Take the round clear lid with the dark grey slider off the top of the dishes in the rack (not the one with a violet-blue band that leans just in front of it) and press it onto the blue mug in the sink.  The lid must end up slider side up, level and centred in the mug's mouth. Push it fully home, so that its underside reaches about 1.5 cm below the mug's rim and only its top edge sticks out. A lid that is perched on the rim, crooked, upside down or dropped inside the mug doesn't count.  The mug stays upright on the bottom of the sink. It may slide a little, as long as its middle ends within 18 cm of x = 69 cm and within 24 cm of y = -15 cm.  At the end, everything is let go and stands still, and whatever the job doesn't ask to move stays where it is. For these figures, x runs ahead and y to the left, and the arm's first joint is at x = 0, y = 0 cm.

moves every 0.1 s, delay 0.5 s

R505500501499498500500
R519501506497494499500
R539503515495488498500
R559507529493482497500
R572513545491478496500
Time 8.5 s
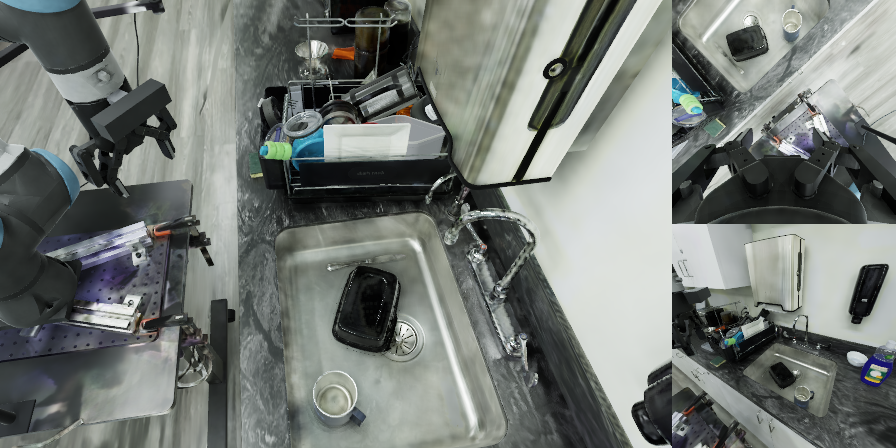C554 R426619358504600498446501416085

R579521563490475494500
R577529580490474493500
R569536593490474493500
R555539599491476493500
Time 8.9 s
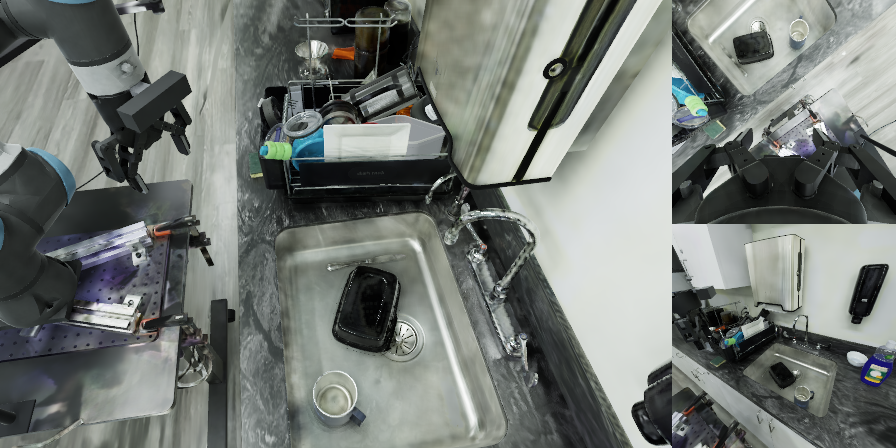C554 R435619361506600495454498411085

R540539594493479493500
R525534579495483494500
R513524552497489496500
R504511523498495499500
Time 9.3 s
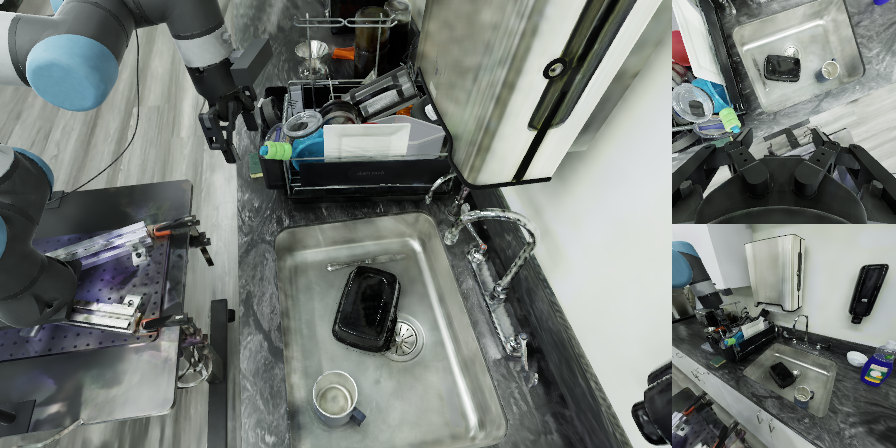C554 R462627385517598486482489402085

R501503505
hold
hold
R499502500
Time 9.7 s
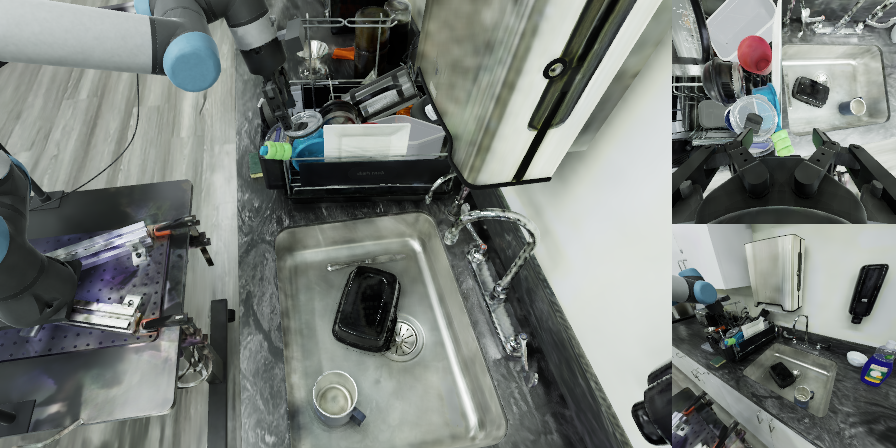C554 R476640416529594484506482402085

R499502500
R499502500
hold
hold
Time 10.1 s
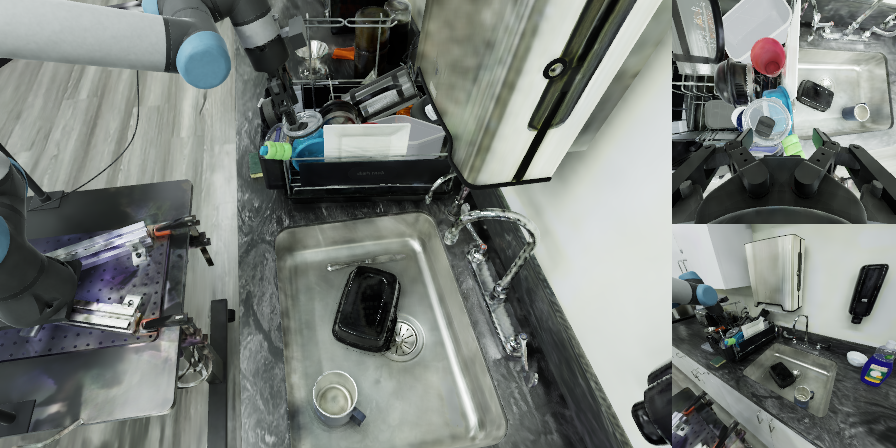C554 R477641420530594484508481402085

R500503497500503500460
R502504494501505500460
R503504492501507499460
R503504493501506500460
R501503496500504500471
R501504497500502500482
R501504498
R502506498
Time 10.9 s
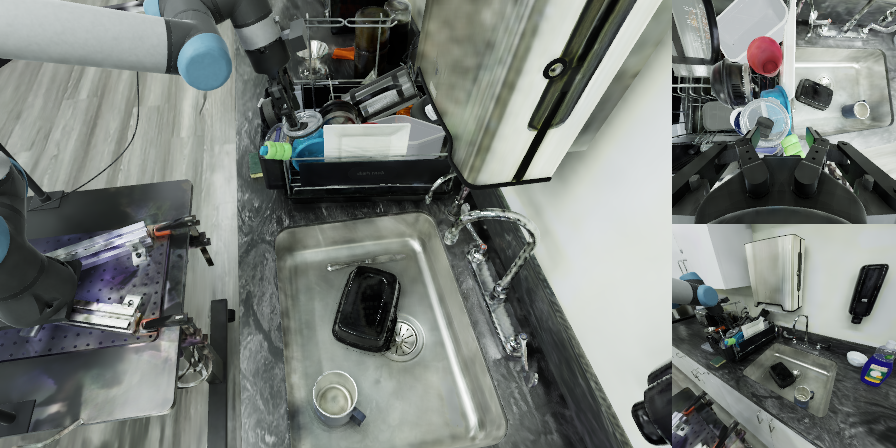C554 R478642419529594483505481402059

R502505499
R502505498
R501504498
R501504498
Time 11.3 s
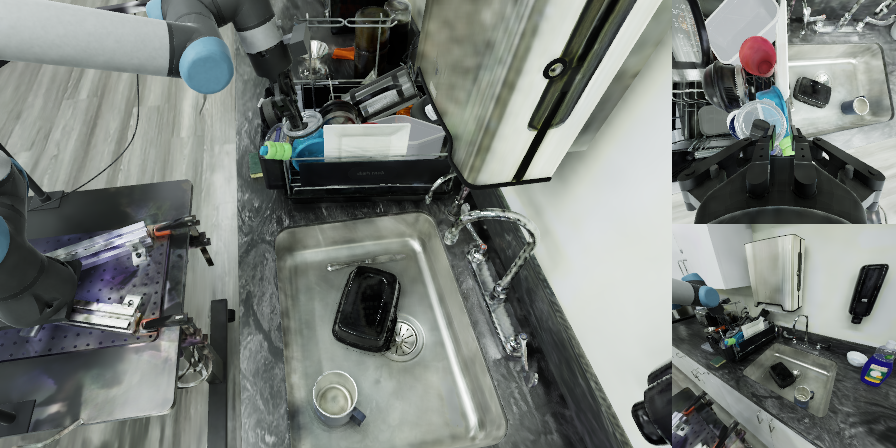C554 R478643418529594482500481402022

R501504499
R501504499
R501504499
R501503499
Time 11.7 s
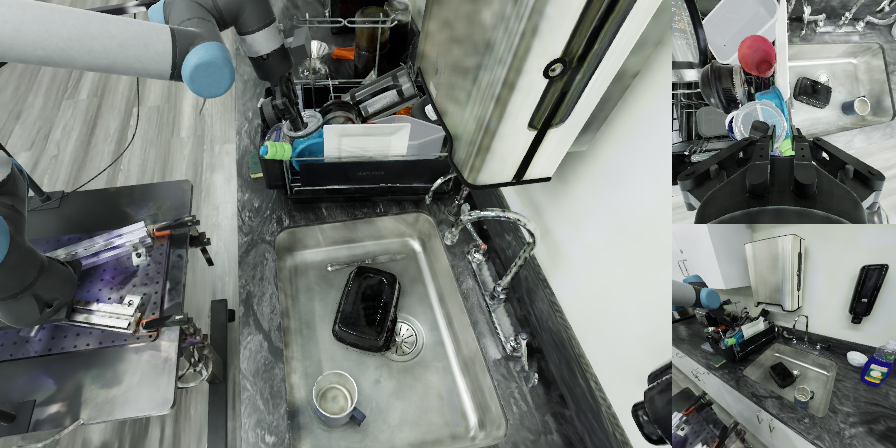C554 R479644417529594482500481402022

R501504498
R501503498
R501504498
R501503499
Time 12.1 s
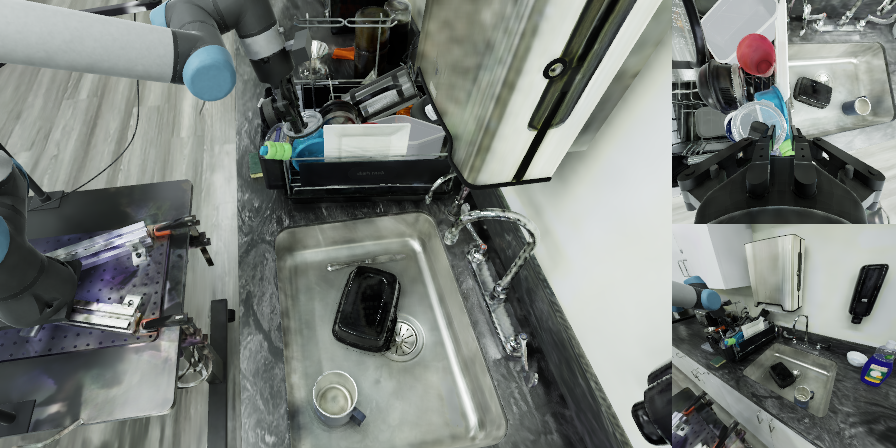C554 R479645417529594482500481402022

R501504499
R501503499
R501503499
R501502499
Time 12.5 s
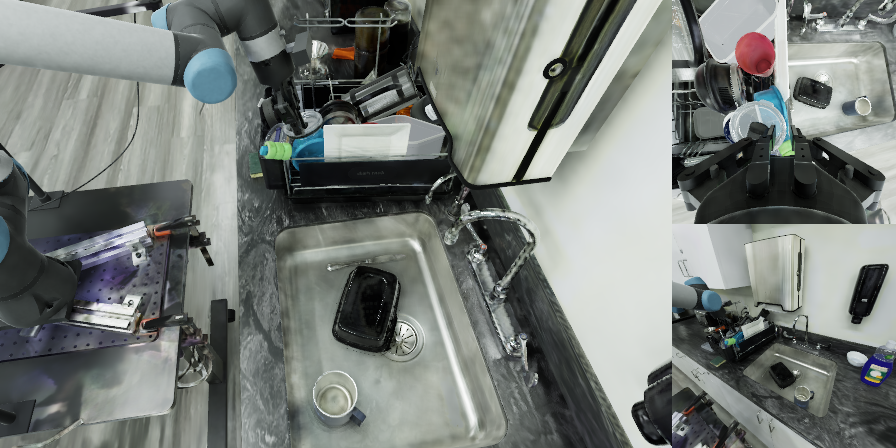C554 R479646417529594482500481402022

R501502499500500500478
R501502499500500500478
R500501499500500500480
R500501500500500500491
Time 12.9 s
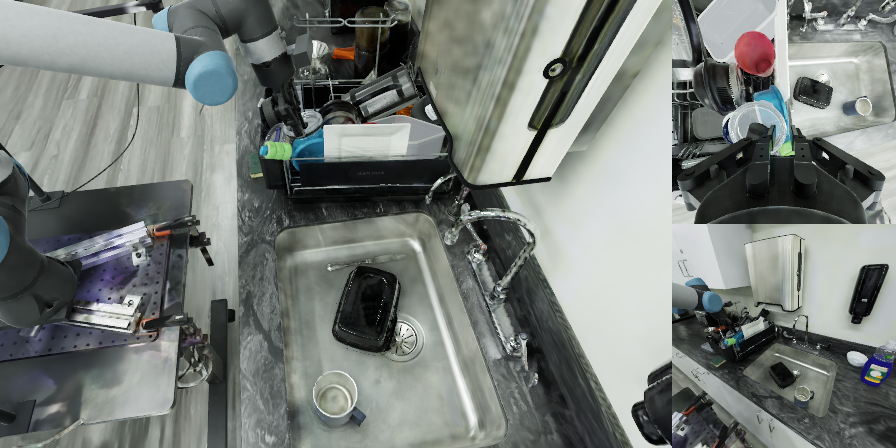C554 R479647417529594482500481402022

R500501500500500500491
R500501500500500500491
R500493498501500501491
R498474494502500504491
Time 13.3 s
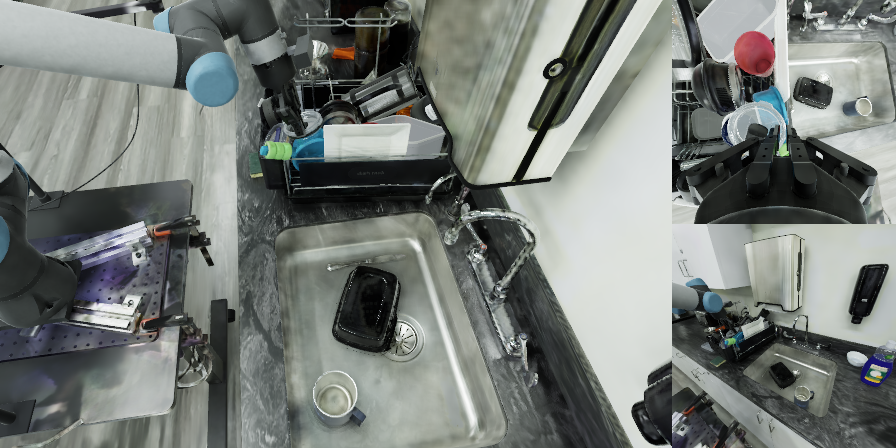C554 R480648417529594482500481402009

R495448488504500507491
R490426483505499509491
R483418481506499509491
R480424482506500507491
R483446488504500504491
R492472494
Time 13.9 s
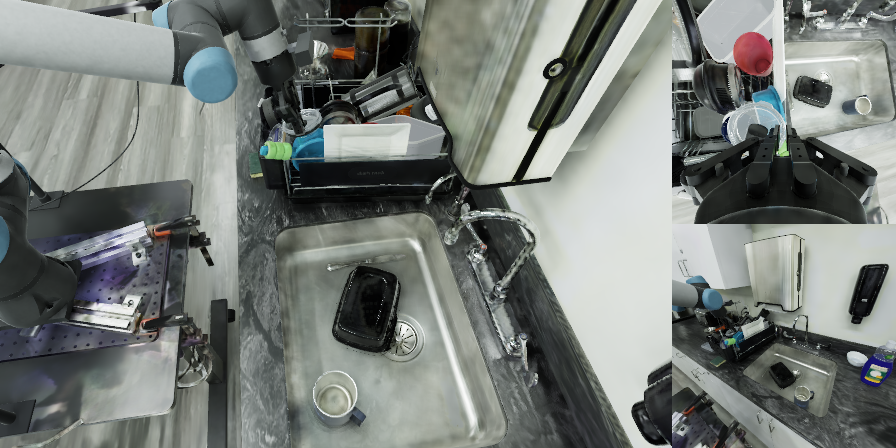C554 R479643415526595483501483402009

R498490499
R500495500
R500495500
R500496500
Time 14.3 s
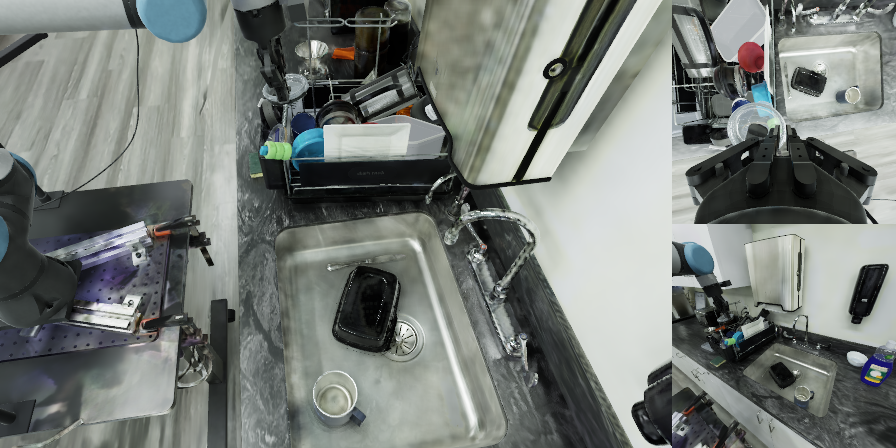C554 R473618409515598490503489401009

R500498500
hold
hold
hold
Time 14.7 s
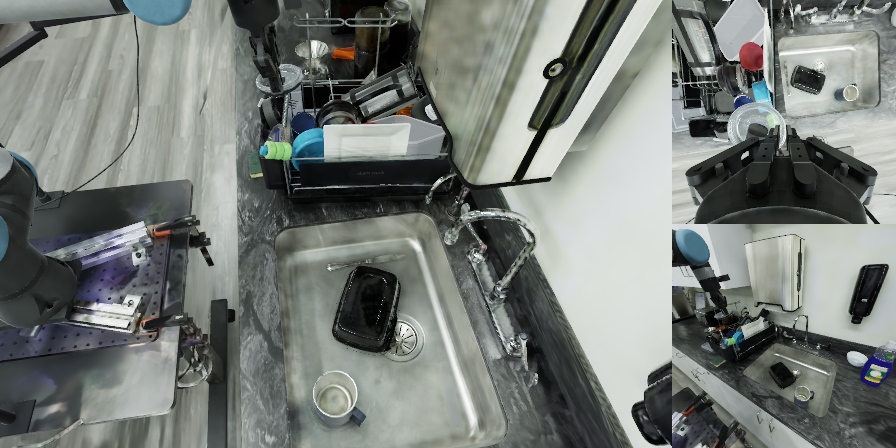C554 R472614408514599491503490401009

hold
R506506494500501501491
R521524478501502502491
R541550452501503503491
R556577423501504505491
R558597398501505506491
R536568427501503505491
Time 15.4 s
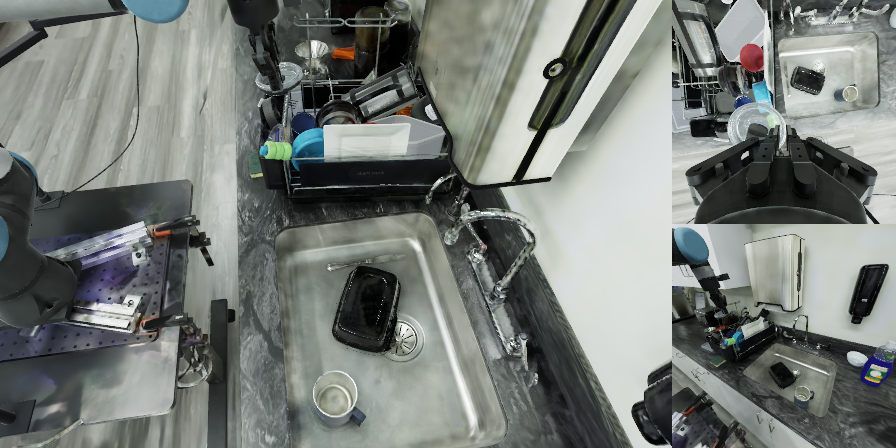C554 R472613408515598491503490401009

R527574418502503504491
R520585402503504505491
R515577412503504504491
R503573415504504504491
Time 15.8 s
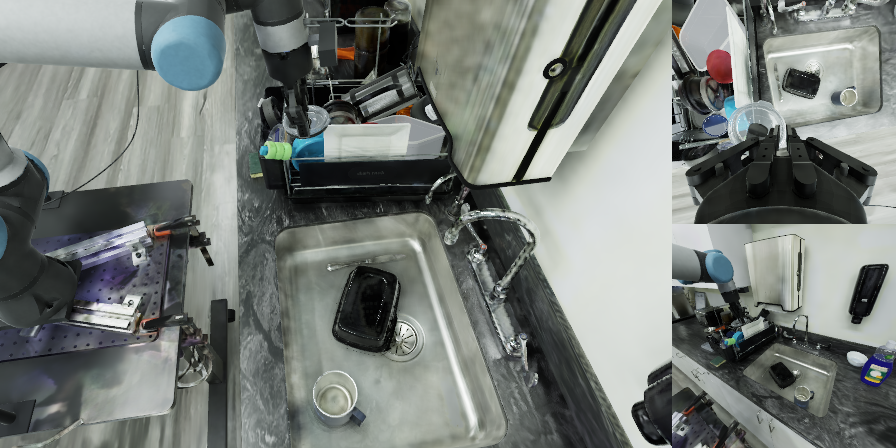C554 R487631389511599491499491400009

R492575414504504503491
R492567424503504503491
R486555438503503502491
R484546450503502502491
